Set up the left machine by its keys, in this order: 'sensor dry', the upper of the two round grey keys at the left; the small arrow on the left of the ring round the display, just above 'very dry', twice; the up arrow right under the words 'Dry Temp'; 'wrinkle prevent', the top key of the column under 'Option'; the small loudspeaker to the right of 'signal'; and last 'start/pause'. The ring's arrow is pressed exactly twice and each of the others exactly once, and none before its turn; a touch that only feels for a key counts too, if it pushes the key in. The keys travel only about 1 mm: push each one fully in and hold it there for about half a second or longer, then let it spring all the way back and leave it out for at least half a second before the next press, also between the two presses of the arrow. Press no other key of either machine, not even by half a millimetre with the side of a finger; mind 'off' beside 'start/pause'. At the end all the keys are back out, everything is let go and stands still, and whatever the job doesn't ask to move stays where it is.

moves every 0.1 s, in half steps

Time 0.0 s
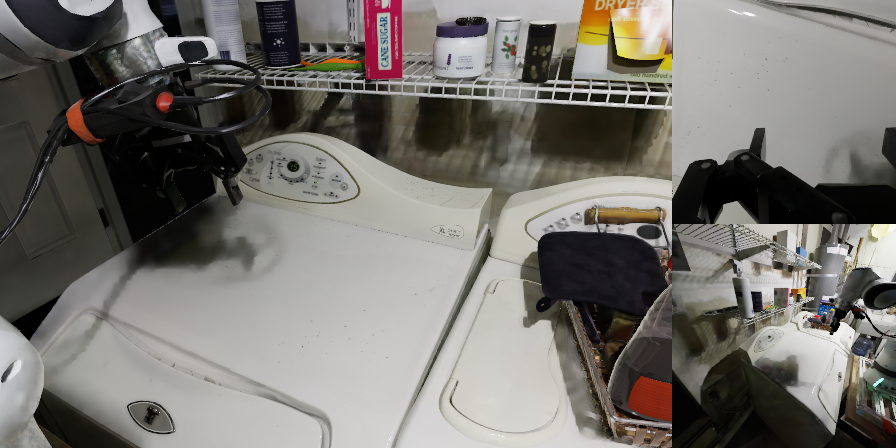C531 R455570379523597502405522523087e402478268

R497504526506502503460
R496510552512504503460
R490518601523508507460
R485526639531510510460
R482532667535512514460
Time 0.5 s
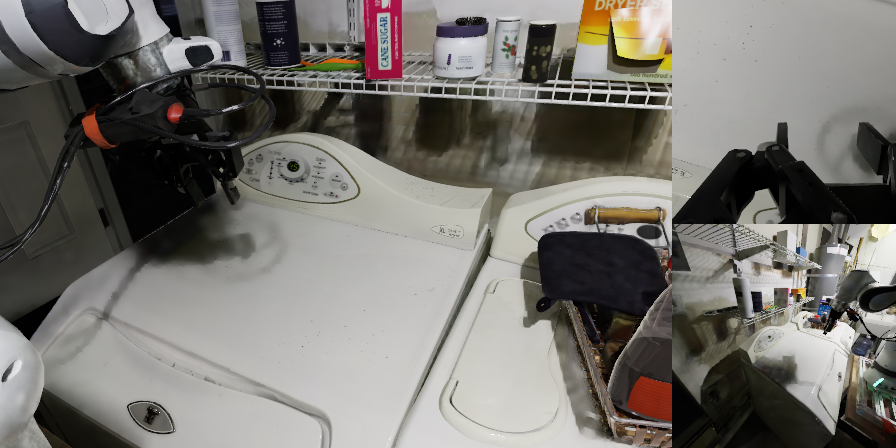C531 R454572391521597514405517527052e405475274

R480534681537514515460
R479536687536516517460
R481536691536516517463
R481536691536514517472
R482536693536514517481
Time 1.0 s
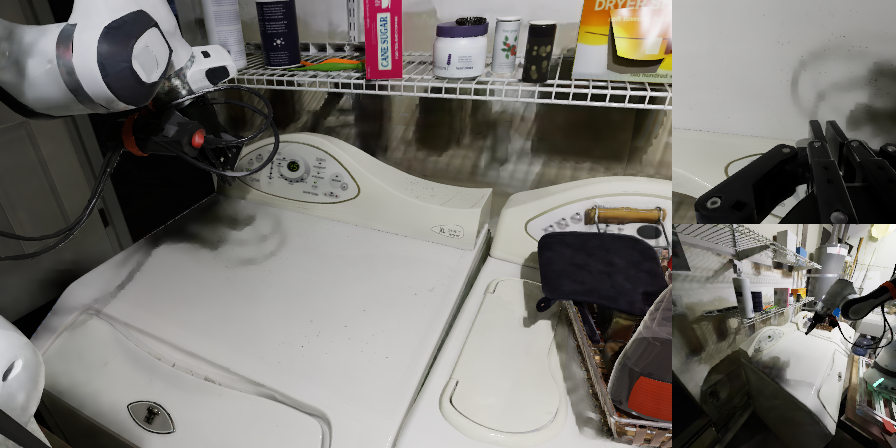C531 R450578422516592536407502536004e415469298

R485536692538516519491
R489536692538516517500
R493536693538516517500
R495534689538514515500
R498528645529510514500
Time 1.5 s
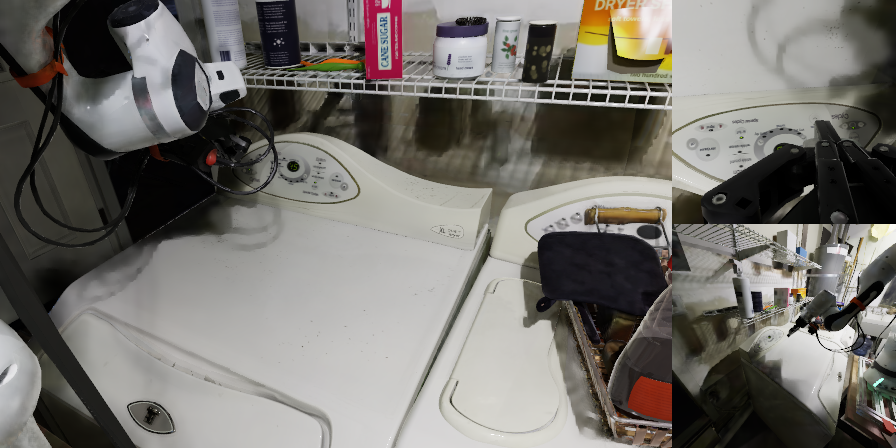C531 R447583453512582556411485542000e427472324

R500526633527508513500
R496522634527508511500
R490516630527508509500
R487516623525508507500
R487512603520504504500
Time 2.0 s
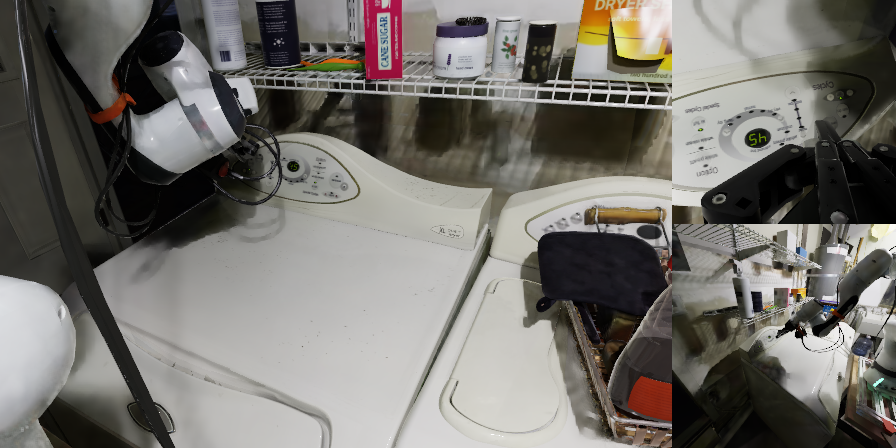C531 R446588472510574566414473543000e428480343

R494508586518504502500
R501500561514504502500
R505496541510504501500
R505492527506502501500
R504490519
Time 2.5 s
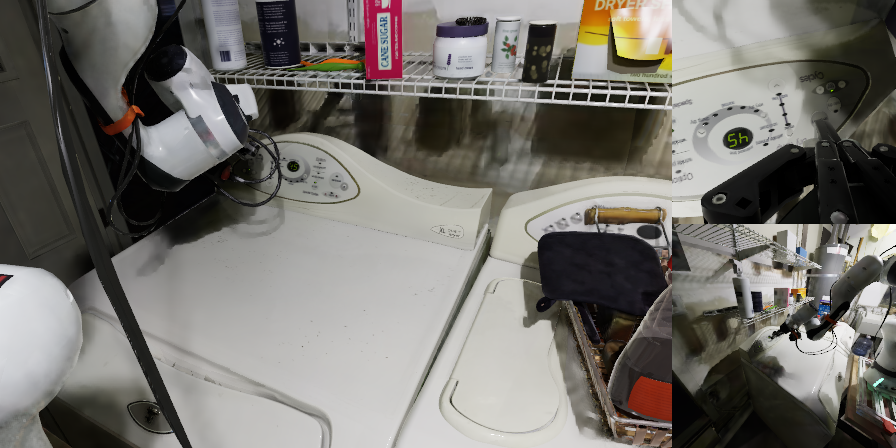C531 R445590479510571570415470543000e425485350

R504490515
R504492513
R503494510
R501496508
R499500506
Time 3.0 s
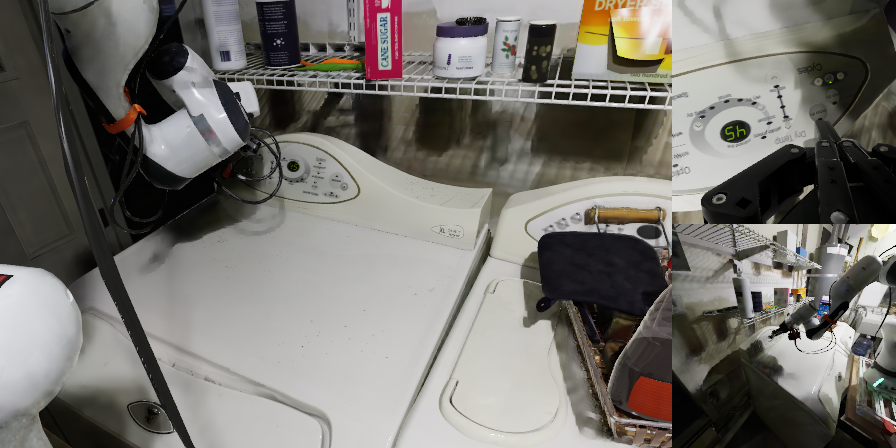C531 R446589481510570571415469543000e425485351

hold
hold
hold
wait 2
R498514520503512512500
R495530542503524525500
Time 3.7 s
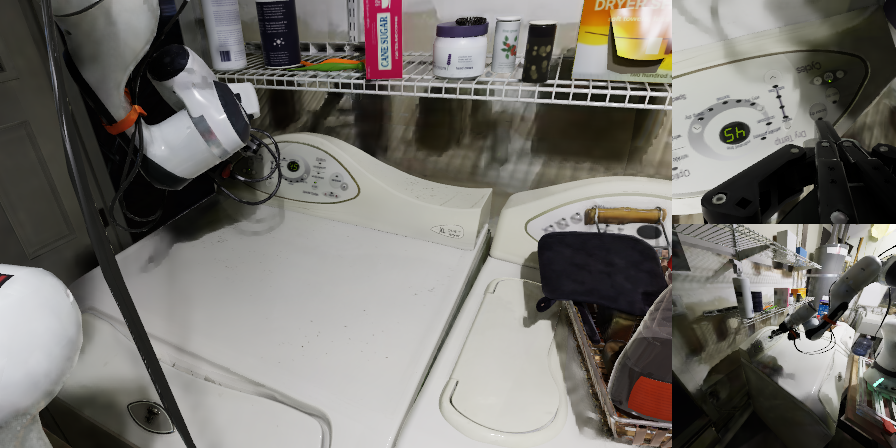C531 R446589482511570571418466545000e425487352

R491544559504532535500
R485554571505536539500
R489558573505538541500
R495556574505538541500
R502544563503526529500
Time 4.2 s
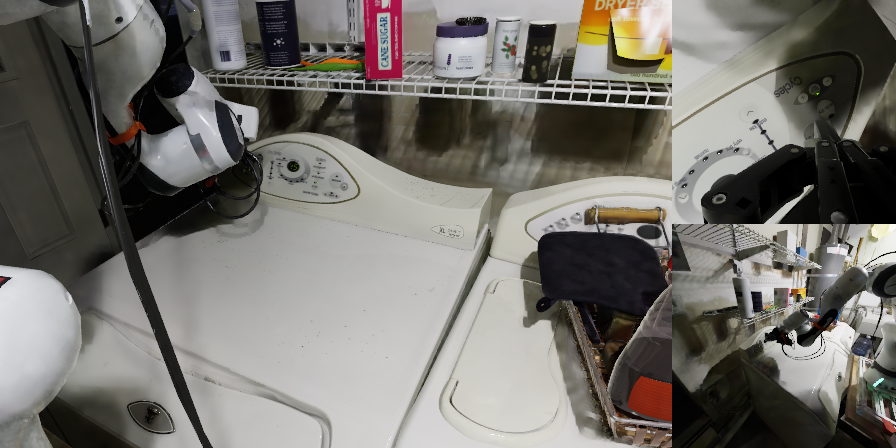C531 R442598493510569572440447560000e424495361

R514534552500516516500
R519522539499508508500
R521514529498504504500
R516510520
R512508516
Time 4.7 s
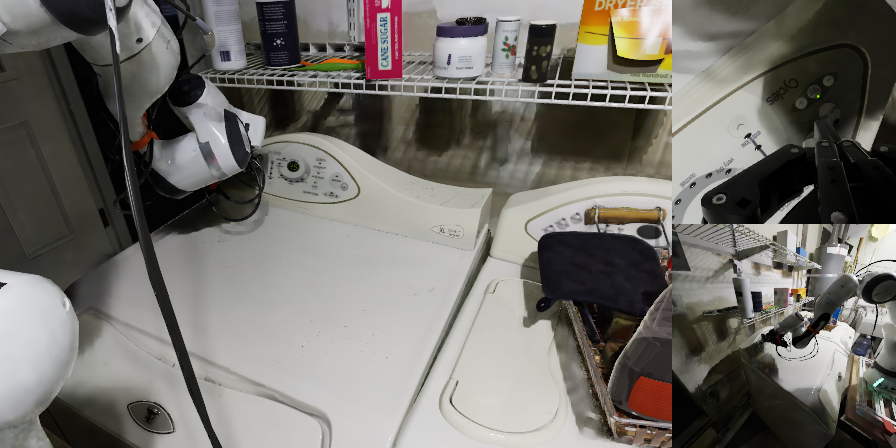C531 R444601499510568572445443561000e425501366

R509506511
R507508509
R507508509
R509508509
R509508509
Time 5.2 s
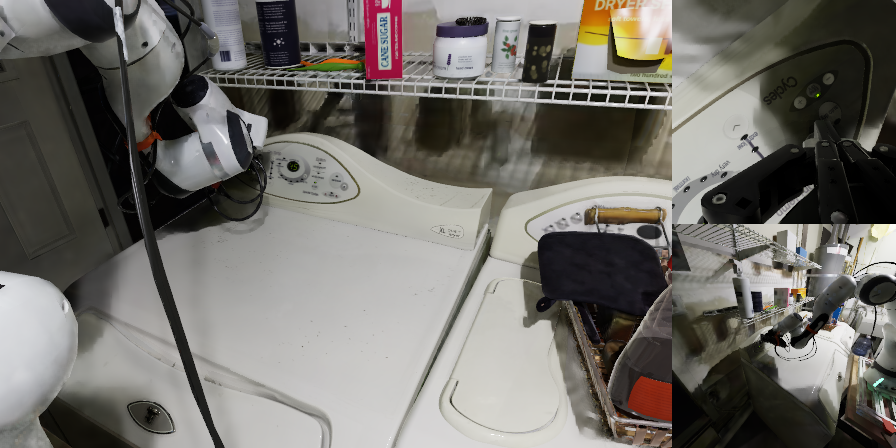C531 R445602501510568572445443561000e426502367

R511508509
R511508509
R513510512
R513510512
R513510512
